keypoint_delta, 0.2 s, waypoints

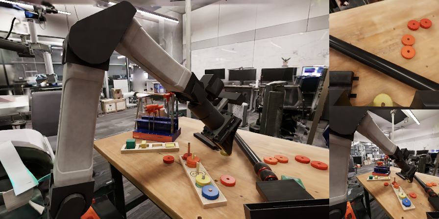R 187 241 488, 68 70 21, 31 -2 -95, 32. Camera 276, -1 21 98, 100 3 0

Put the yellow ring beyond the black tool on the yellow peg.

R465458456513494472495494534
